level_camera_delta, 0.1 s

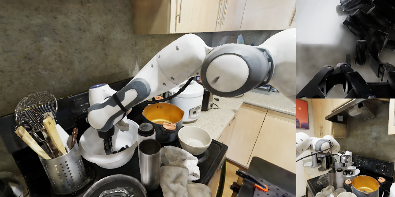R -198 536 526, 1 100 1, 26 0 -97, 34. Camera 542, -1 42 91, 100 2 0

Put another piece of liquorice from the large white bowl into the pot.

R498500500500500500497
